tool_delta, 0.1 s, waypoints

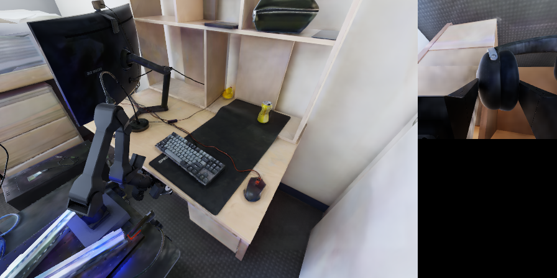R -249 740 500, 47 81 34, -71 11 70, 45. Camera 618, 0 65 76, 100 0 0

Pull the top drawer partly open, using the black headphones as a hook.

R511496493502510497457
